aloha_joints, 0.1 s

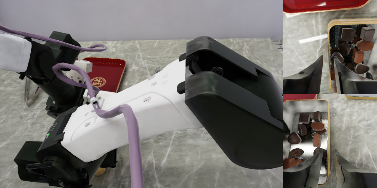R joints 81 134 99 -59 63 95, 194 102 53, 87 -17 -46, -20 -98 -1, 27. L joints -21 89 46 -27 -3 -9, 275 206 45, 35 -7 -93, -20 -98 0, 27. Camera -138 12 516, 73 2 -68, 0 -100 -2
[-0.365, 1.550, 0.811, -0.467, -0.058, -0.152, 0.30, 1.407, 2.336, 1.721, -1.022, 1.096, 1.651, 0.30]

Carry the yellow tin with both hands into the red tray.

[-0.364, 1.567, 0.848, -0.479, -0.049, -0.152, 0.29, 1.405, 2.350, 1.724, -1.019, 1.096, 1.645, 0.29]
